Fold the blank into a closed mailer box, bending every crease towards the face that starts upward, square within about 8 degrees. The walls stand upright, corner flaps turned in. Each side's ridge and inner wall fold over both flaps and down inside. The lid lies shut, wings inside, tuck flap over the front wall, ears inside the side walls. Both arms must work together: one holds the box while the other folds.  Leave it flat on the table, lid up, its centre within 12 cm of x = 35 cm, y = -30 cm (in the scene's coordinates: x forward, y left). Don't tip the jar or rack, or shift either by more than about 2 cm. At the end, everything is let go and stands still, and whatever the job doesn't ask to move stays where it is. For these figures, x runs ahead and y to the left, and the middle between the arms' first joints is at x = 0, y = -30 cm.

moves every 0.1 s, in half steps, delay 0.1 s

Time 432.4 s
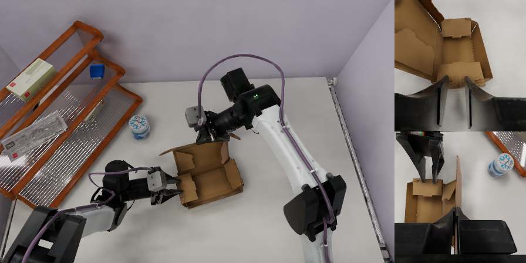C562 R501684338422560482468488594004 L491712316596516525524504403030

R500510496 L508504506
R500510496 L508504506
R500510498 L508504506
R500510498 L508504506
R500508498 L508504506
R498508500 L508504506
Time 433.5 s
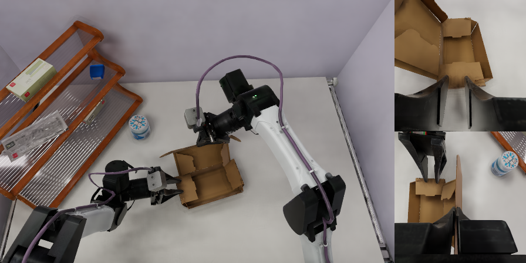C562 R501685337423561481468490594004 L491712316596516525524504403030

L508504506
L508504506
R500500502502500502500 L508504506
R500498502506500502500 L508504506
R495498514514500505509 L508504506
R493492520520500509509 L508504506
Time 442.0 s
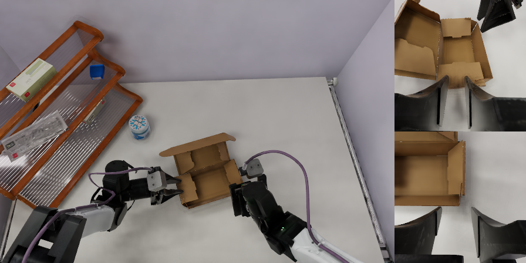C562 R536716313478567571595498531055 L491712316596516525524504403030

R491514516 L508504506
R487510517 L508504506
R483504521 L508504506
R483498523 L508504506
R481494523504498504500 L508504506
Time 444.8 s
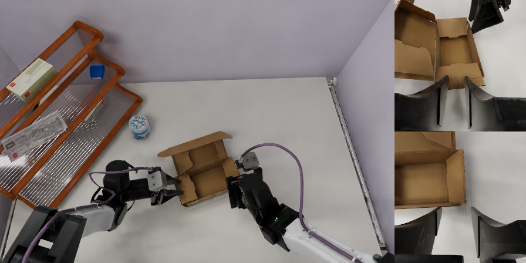C562 R533717318477566571595499532055 L491713316596517524524502403030

R504506496 L508498508
R504504498 L508498508
R502502498 L508498508
L508498508
L508498508
L508498508
R504496498500496500500 L508498508
R506490496500494500500 L508498508
R508484494502490502500 L508498508
R506476492504486502500 L508498508
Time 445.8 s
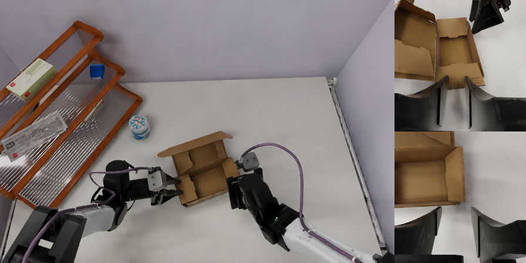C562 R534717318478567570595499532055 L491713316596517524524502403030

R500466498504486502500 L508498508
R494462504504488502500 L508498508
R492462510502490500500 L508498508
R487454517504490502500 L508498508
R478450541506492504500 L508498508
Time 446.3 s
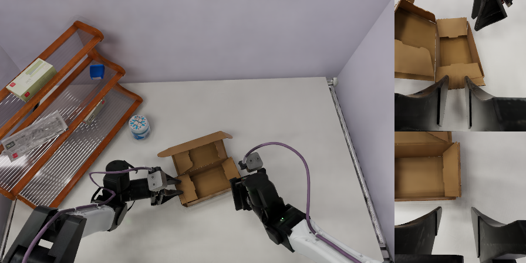C562 R536716317476569568594498534055 L491713316596517524524502403030

R469454557508492504500 L508498508
R465466566508492504500 L508498508
R463480566506492502500 L508498508
R467490561506492502500 L508498508
R467488561508492504500 L508498508
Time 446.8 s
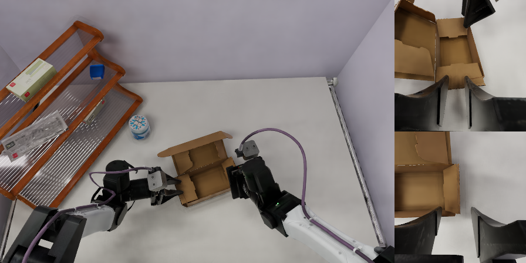C562 R534714325476570568594499534055 L491713316596517524524502403030

R465488558510492506500 L508498508
R465488560512492507500 L508498508
R468486551514492507500 L508498508
R472484543516492507500 L508498508
R476482535516494509500 L508498508
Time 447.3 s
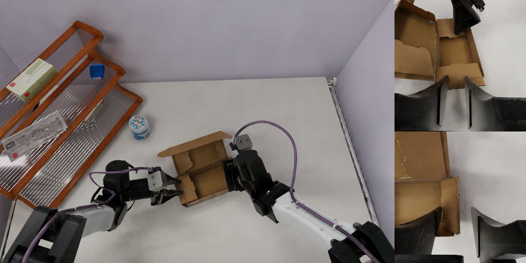C562 R532720330477571566594498535055 L491713316596517524524502403030

R478482533514494509500 L508498508
R481492527512494507488 L508498508
R483502521510494504488 L508498508
R483498519510492504491 L508498508
R483498515510494504489 L508498508
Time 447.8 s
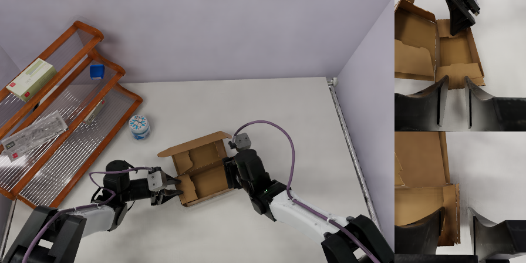C562 R531721333476569568594499534044 L491713316596517524524502403030

R485500511508494504490 L508498508
R486500509508494504493 L508498508
R488506505506494502490 L508498508
R488506503506494502490 L508498508
R488506503506494502485 L508498508
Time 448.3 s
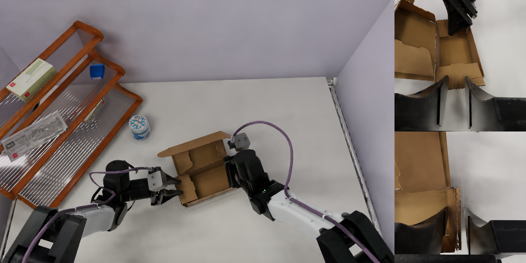C562 R530722334475568569594499534028 L491713316596517524524502403030

R488506503506494502491 L508498508
R490504504506494502488 L508498508
R490502506506494502493 L508498508
R490500506504494502491 L508498508
R492500506504494502495 L508498508
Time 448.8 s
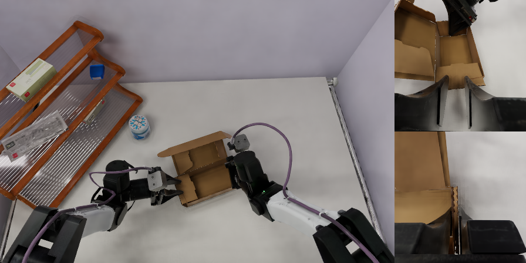C562 R530724334475568569594499535010 L491713316596517524524502403030

R494498506504496502500 L508498508
R494498506506496500500 L508498508
R494498506506496500500 L508498508
R494498506504496500500 L508498508
R494498506504496500500 L508498508
R494498504 L508498508
R496498504 L508498508
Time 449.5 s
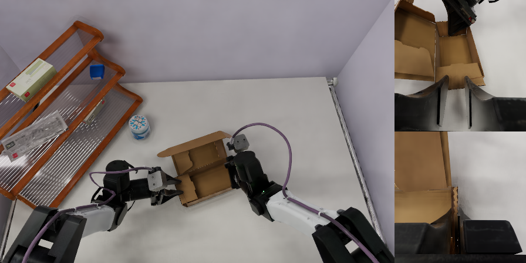C562 R530724334474567569593499536008 L491713316596517524524502403030

L508498508
L508498508
L508498508
L508498508
L506492508500490502500
L504488508498484502500
L500482508498478502500
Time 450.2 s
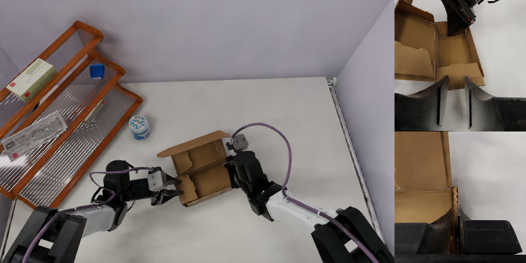C562 R529724335474567570593498537008 L491713316595517525525502403030

L496478504498474502500
L486480499498478500500
L478480495500486498500
L474478495504492498507
L470474493506494496506
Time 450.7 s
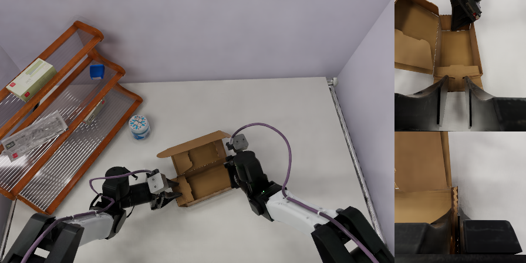C562 R529724335473567570593498537008 L489714314592521533534500406031

L474486495506494496507
L482496499506494496500
L494500504510496496500
L500496508510496496500
L500502508508496496500
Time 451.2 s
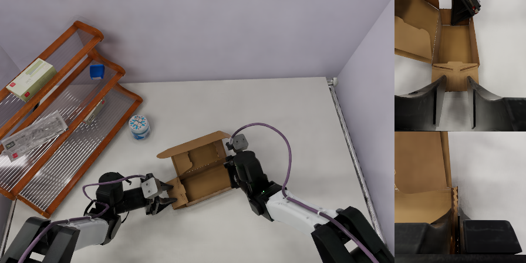C562 R529724335473566570593499537008 L486715312591521535536499407038

L500508508504494498500
L500512508502494498500
L498518506498492500500
L496524506496492500500
L496526506496490502500
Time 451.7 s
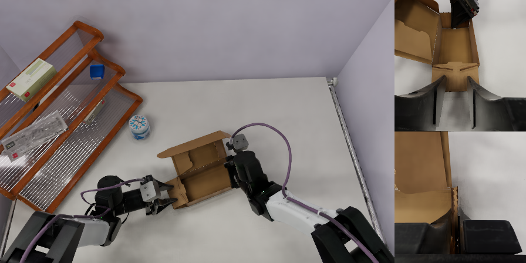C562 R529724335474566570593498537008 L486715312592516535535503406038

L496526506494490502500
L496526506492490504500
L496526506492490506500
L496526506492490506500
L496526506492490506500
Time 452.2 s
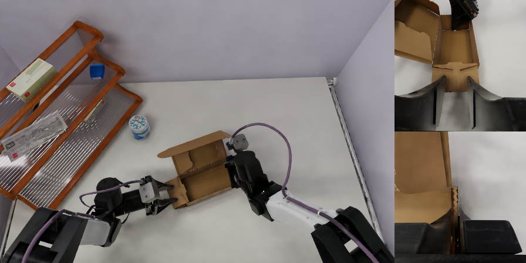C562 R529724335474566570593498537008 L486715312593513535535504406038

L496526504492490506500
L496526506490490508500
L496526506490490508500
L496516506490490508500
L496504506490490508500
L498494506490490508500
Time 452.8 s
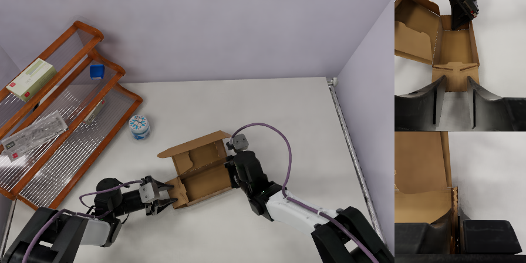C562 R529724335474566570593498536008 L486715312593514535535504406038

L500482506492492506500
L502468508496494504500
L504454508
L506438510
L507420514512500497500
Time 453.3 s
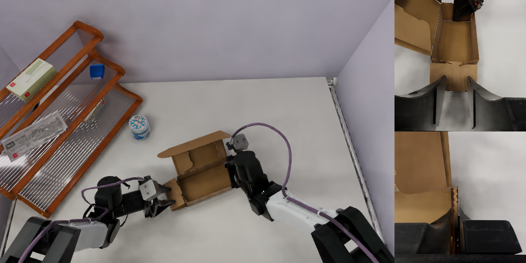C562 R529724335474566570593498536008 L484717310590523537539496408038

L507418524520498495500
L509420532524498493500
L510428537526498493500
L510430539526498493500
L510428541528498491500
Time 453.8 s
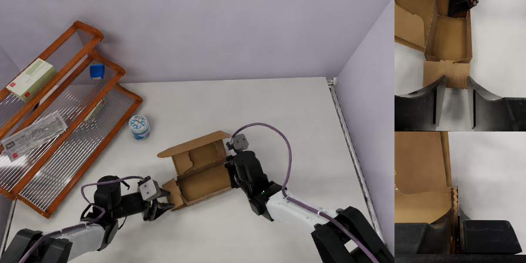C562 R529724335474566570593499536008 L484716307590526535539491408038

L512424541530498491500
L510428539528498491500
L509444528524500493500
L505468516514500495500
L502490506
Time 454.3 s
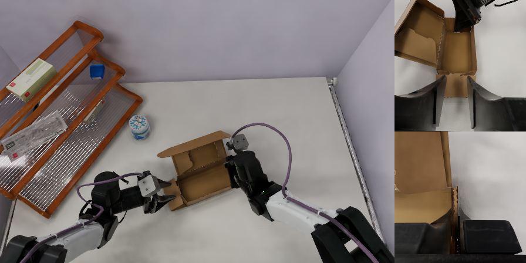C562 R529724335474566570593499536008 L485708312590519539539501408038

hold
L500506498
L500508496
L500508496
L500508496
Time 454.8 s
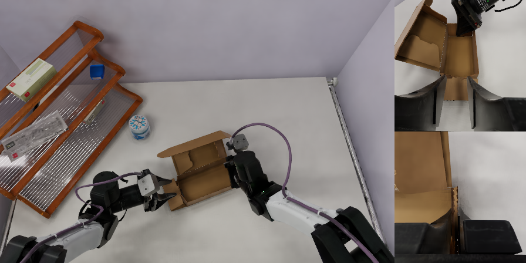C562 R529724335474566570593499536008 L485706313590517539539502408038

L500508496
L500508496
L500508496
L500508496
L500508496
L500508496
L498508496
L498508496
L498506496
L498506496
L498504496
L498504496
L498506490496484504500
L499508482492468506500
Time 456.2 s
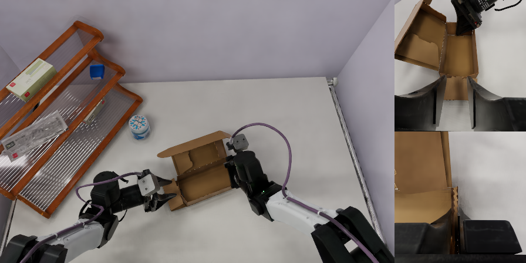C562 R529724335474567570593499536008 L485707313590518539540501408038

L499506476490454508505
L497490484496444508505
L488482497498436508506
L482490501496430508500
L476498503492428510500
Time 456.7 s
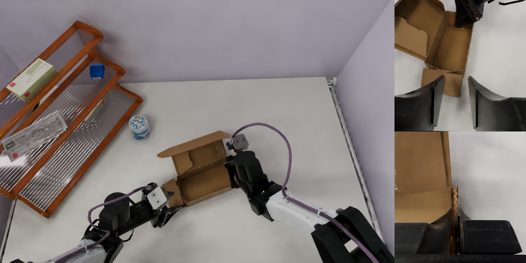C562 R529724335474567570593499536008 L489709304580526554557499418044

L472500503492426510500
L468502501492424510500
L464502498492422510500
L462500498492422508506
L460494500494422508506
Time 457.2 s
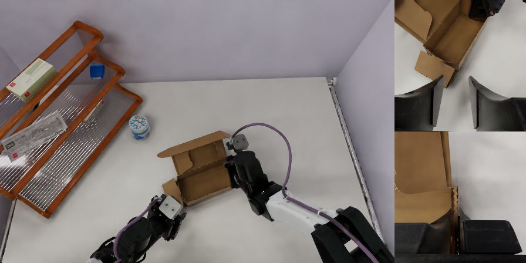C562 R529724335474567570593499536008 L490712299556537574580500440045

L467484513498424502500
L477480521500426498500
L479488523500428496500
L481502519498432498500
L481502513500434498500
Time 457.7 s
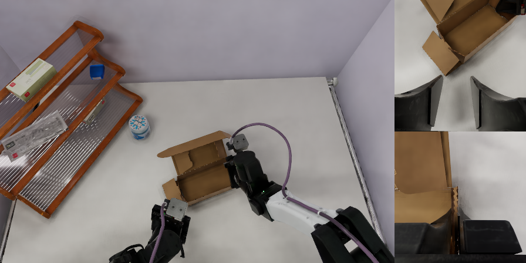C562 R529724335474567570593499536008 L488715297526545586596501471050

L483500511500434498500
L486498509502436498500
L484500507502436500500
L480502503502438502500
L478504501502438502500
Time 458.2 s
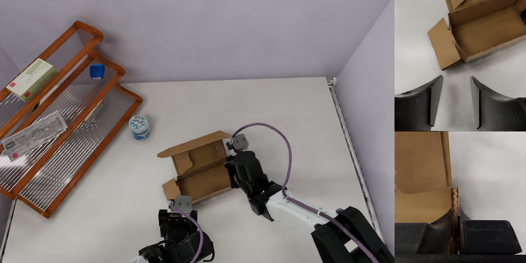C562 R529724335474567570593499536008 L491719296498550586600500502050

L474496503504452504500
L468494505508460504500
L466492508510468506500
L473492513512470507500
L481492517514470507500
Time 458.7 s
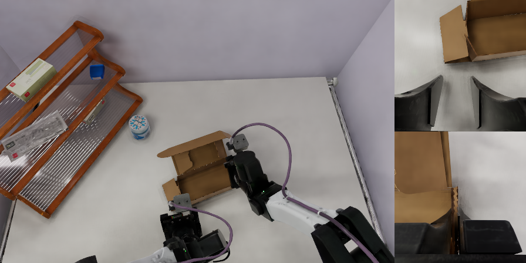C562 R529724335474567570593499537008 L489723295478555581597501525050

L483490519514472507500
L481484517514478507500
L481478515514486507500
L483474513514492507500
L487472515516494507500
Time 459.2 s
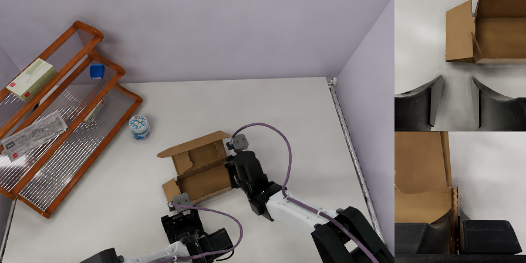C562 R529724335474567570593499537008 L489726295470555578593501536050

L489472518516496507500
L491472518514496509500
L493474516514498507500
L495478514510498506500
L494488508508498504500
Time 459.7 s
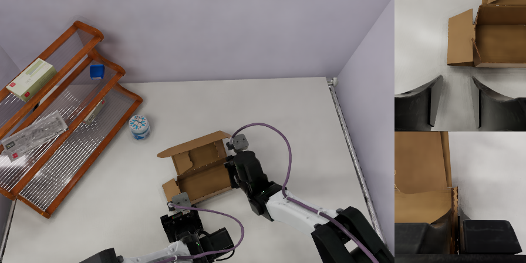C562 R529724335474567570593499537008 L488723297467551579593500538050

L496494504
hold
hold
hold
hold
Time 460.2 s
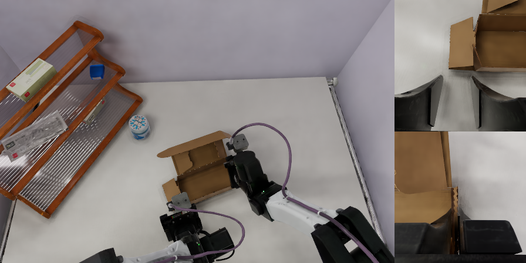C562 R529724335474567570593499537008 L487722298466548581592501539050

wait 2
L498504502508500504500
L496506504518500509500
L492508506528500511500
L490508508533500514500
L487504511528500509500
L481502515520500507500
L481500517512500503500
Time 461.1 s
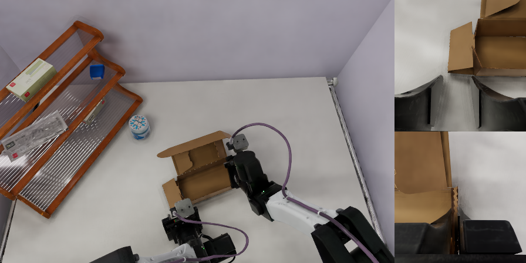C562 R529724335474567570593499537008 L487723299463535586592502539050

L481500517506500502500
L481498521
L481496521
L479494513
L480492505
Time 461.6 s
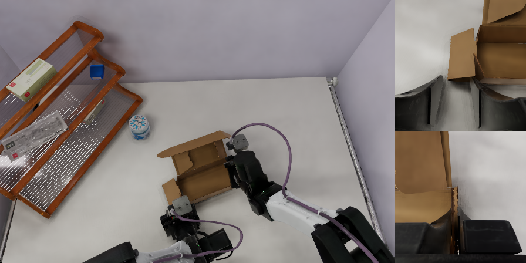C562 R529724335474567570593499537008 L485724303462532587592501540050

L480490497502502502494
L480486497502502500494
L478486495502502500490
L476484495502502500494
L478484495502500500491
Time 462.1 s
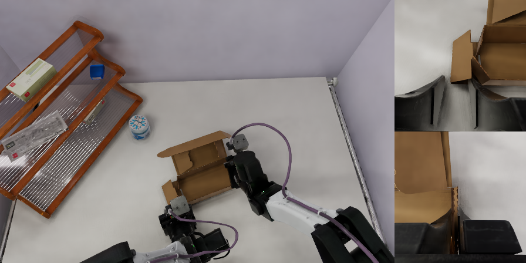C562 R529724335474567570593499537008 L483725303462532587592502539042

L478484497502500498495
L476480495502500498488
L470478493500500500491
L476474495500500500492
L478474497
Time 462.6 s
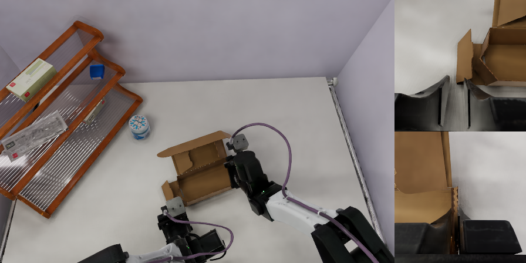C562 R529724335474567570593499537008 L481723302463532587592501539027

L478478495
L476480493
L476484493
L478488493
L484490495
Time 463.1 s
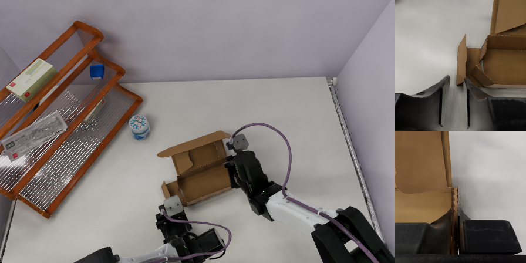C562 R529724335474567570593499537008 L480720302463532587592499539026

L492490498
L492490500
L494490500
L496490502
L498490502
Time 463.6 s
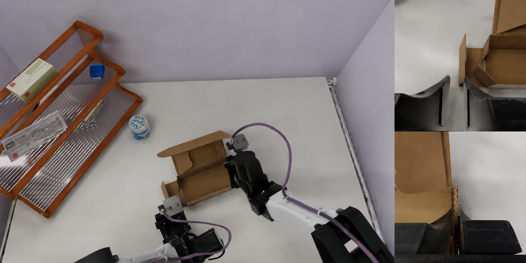C562 R529724335474567570593499537008 L480720302462532587592501539026

L498490502
L498490502
L498490502
L498490502
L500490500
L500494500
hold
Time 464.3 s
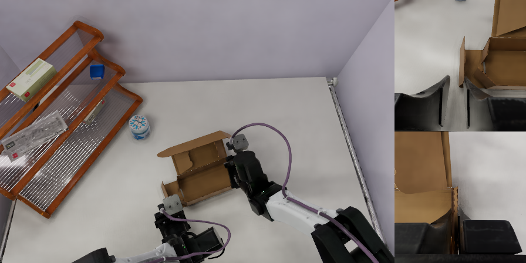C562 R529724335474567570593499537008 L479719302463532587592502539026

hold
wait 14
L498502510494500498505
L497500522490502496505
L499500526486502493530
L507498522486504491527
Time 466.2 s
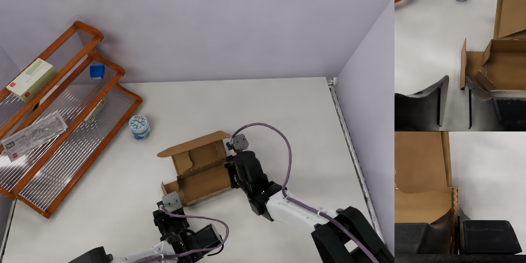C562 R529724335474567570593499537008 L478719304461533586592503540033

L519500513488504491531
L528502509492506494513
L528500509496504494509
L524498507496504494500
L514500509484502491476
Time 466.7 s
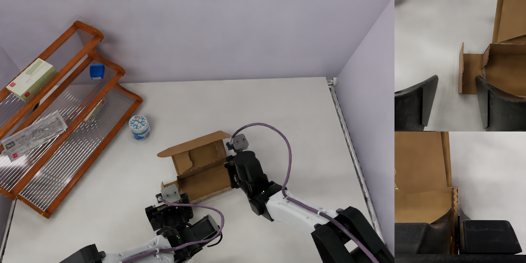C562 R529724335474567570593499537008 L478719306463538585592503539068

L506500510473502485477
L501502518466502492468
L501502516468502499484
L509502514472504505489
L510510510474506509484
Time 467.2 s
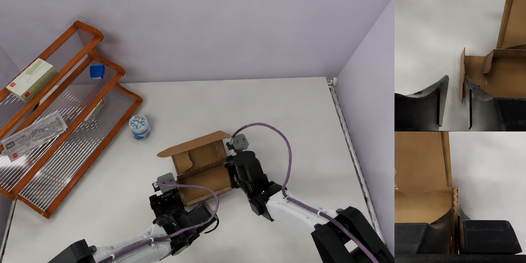C562 R529724335474567570593499537008 L477718309462550578591505541030

L504520508473504515484
L498528508473504517489
L498526506475504515500
L500520502482504509486
L504514500488504505486
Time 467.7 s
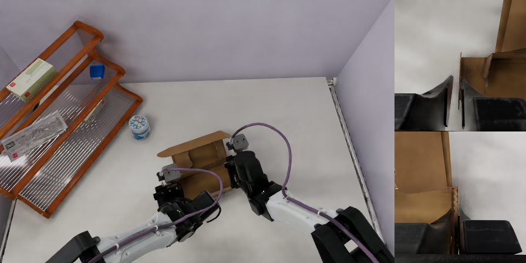C562 R529724335474567570593499537008 L476719311459556572591515539012

L508512500492504504492
L506514500492502504500
L506512500494502502500
L506512500494502502500
L504508498
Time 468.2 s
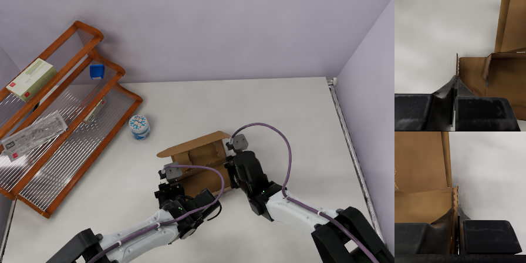C562 R529724335473567569593499537008 L477720311459557571591518538001

L506506500
L506504500
L504504500
L504502500
L504500500
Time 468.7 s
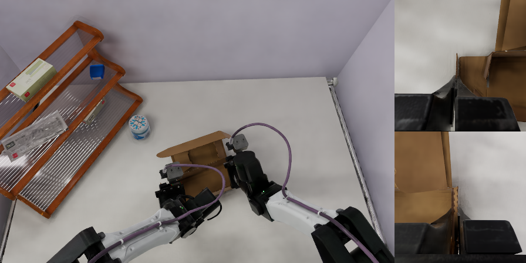C562 R529724335473567570593499537008 L477721311458558570591520537001

hold
L504500500
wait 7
L504494500
L504488500
L504484500
L502478502
L504472504
L504468504
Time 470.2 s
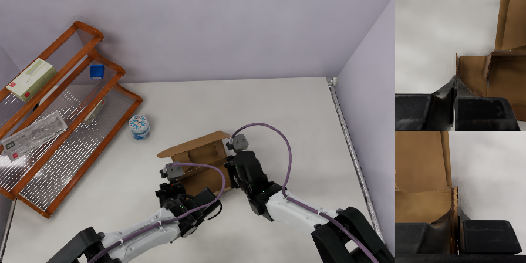C562 R529724335473567570593499537008 L477721311459559569591520537001

L508464506
L508464506
L510462508506498498500
L512464509506498496500
L514464509506498496500
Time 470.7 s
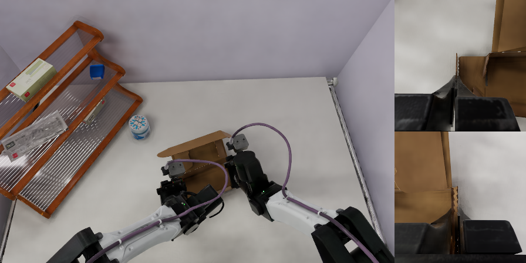C562 R529724335474567570593498536008 L478717311458560569591521536001

L512464509506498498500
L504470504506498500500
L502476504506498500500
L500482502506498500500
L500482502506498500500
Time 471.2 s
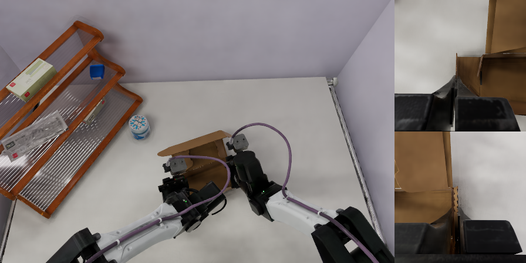C562 R529724335474566570593498536008 L480715312459561568591520536001

L500482502506498500500
L500482504506498500500
L500482504508498500500
L502484504508498500500
L502484504508498500500
L502486506506500500500
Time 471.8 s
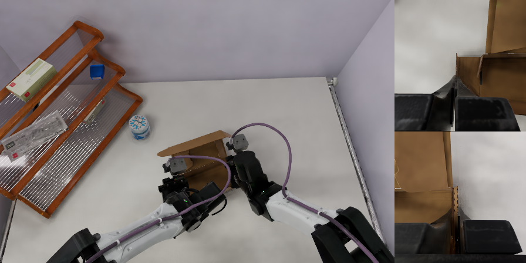C562 R529724335473566570593499537008 L480715312459561568591520537001

L502486506506500500500
L502488506506500500500
L502488506506500500500
L502488506506500500500
L500490506
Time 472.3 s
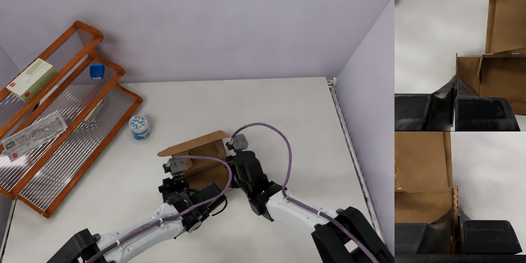C562 R529724335473566570593499537008 L480714311459560568591520537001

L500492506
L500492506
L500494504
L500496504
R502502498 L500496504
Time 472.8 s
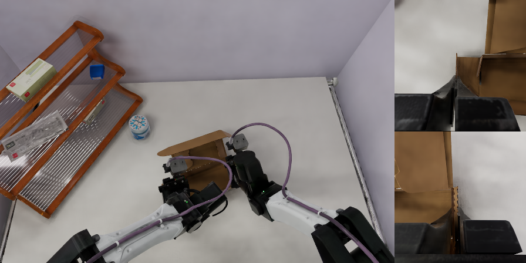C562 R529724335473566570593499537008 L480713312458559569591520537001

R502502498
R502504498
R502502498
R502502498
R502504498
